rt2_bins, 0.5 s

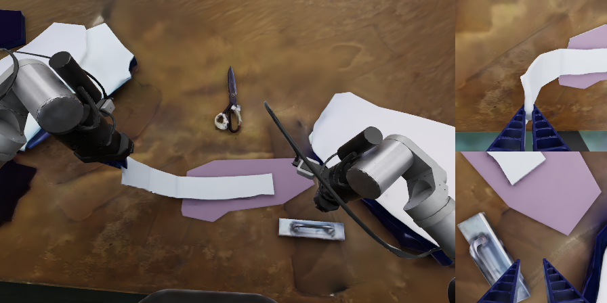R 374 -274 96, 8 19 -98, 87 -48 -2, 29. L 399 230 202, 0 -11 -99, 11 -99 11, 9. Camera 165 -38 840, 41 2 -91, 4 -100 0

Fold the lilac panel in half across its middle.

0 159 127 125 123 131 80 182 120 132 187 111 126 135 255
